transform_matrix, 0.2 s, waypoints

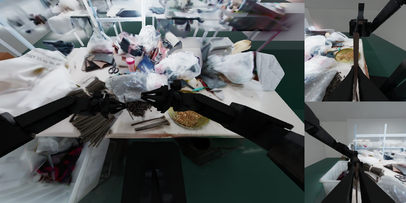R 396 54 364, 0 96 26, 100 0 -1, 12. L 400 151 270, 8 -99 -10, -100 -8 3, 8. Base. Camera 216 24 639, 49 -1 -87, 0 -100 1
right matrix: 0.008 1.000 0.001 0.396 -0.265 0.002 0.964 0.054 0.964 -0.008 0.265 0.364; gripper: 0.012
left matrix: 0.042 -0.996 0.079 0.400 -0.095 -0.082 -0.992 0.151 0.995 0.034 -0.098 0.270; gripper: 0.008
base: 0.000 0.000 0.000

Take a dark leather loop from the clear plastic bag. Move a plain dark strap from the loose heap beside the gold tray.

right matrix: 0.008 1.000 0.001 0.398 -0.327 0.001 0.945 0.086 0.945 -0.008 0.327 0.386; gripper: 0.000
left matrix: 0.008 -1.000 -0.008 0.402 0.003 0.008 -1.000 0.133 1.000 0.008 0.003 0.272; gripper: 0.000
base: 0.000 0.000 0.001
